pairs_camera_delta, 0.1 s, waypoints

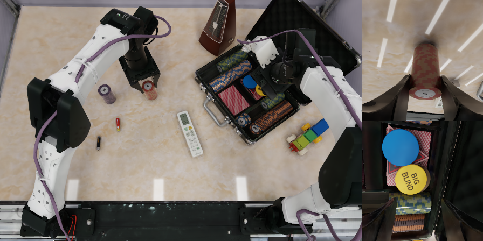R 277 -114 778, -13 -14 98, 73 -68 0, 61. L -105 -110 788, 4 29 96, 90 -43 10, 39. Camera 779, 1 -31 -95

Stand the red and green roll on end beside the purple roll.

R: position x=-2 y=+6 z=+6 rotation rx=-0.4 ry=-1.1 rz=+0.3 grip=+1 | L: position x=-9 y=+15 z=+8 rotation rx=-1.8 ry=-3.5 rz=+1.4 grip=-39
